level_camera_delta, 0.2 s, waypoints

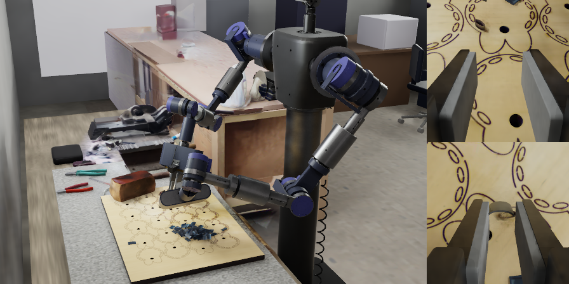R -146 800 1667, -23 91 -35, -86 -2 51, 13. L -116 799 1573, -18 58 80, 96 -8 27, 22. Camera 889, 0 34 94, 100 0 0

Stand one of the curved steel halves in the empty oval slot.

R487511513532539492487 L541502489479445490499
